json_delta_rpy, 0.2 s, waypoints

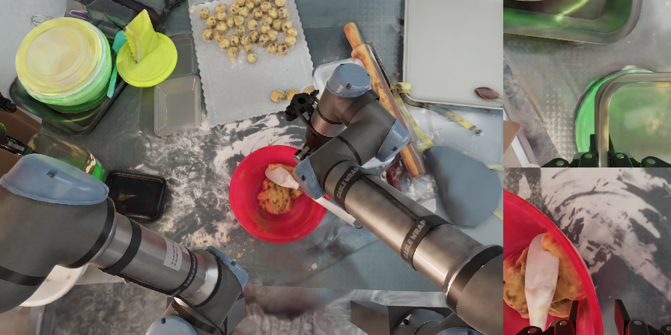R 437 -1 73, -23 21 -95, 67 -67 -31, 36. L 437 734 118, -6 -16 -99, -34 -92 17, 9. Camera 145 55 1013, 28 9 -96, 3 -100 -8

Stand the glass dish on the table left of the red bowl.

{"right": {"position": {"x": 4.6, "y": -4.6, "z": 20.9}, "rotation": {"roll": 0.2, "pitch": -0.4, "yaw": 0.0}}, "left": {"position": {"x": 0.1, "y": -0.1, "z": -0.2}, "rotation": {"roll": -0.4, "pitch": 0.1, "yaw": 0.1}, "grip": 0.00}}
